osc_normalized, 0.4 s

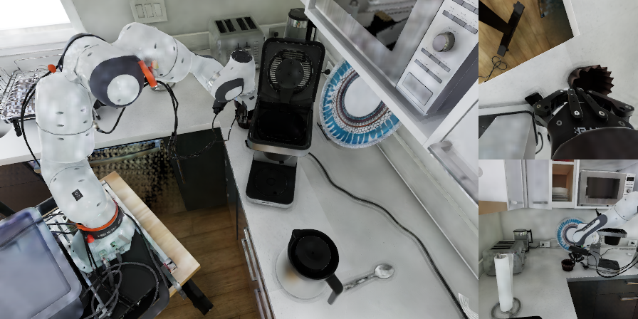R 652 -16 60, 13 9 -99, 83 53 16, 3. Camera 39 -602 873, 43 44 -79, 71 -70 0

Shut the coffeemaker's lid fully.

[0.000, 0.000, 0.000, 0.000, 0.000, 0.000, -0.06]
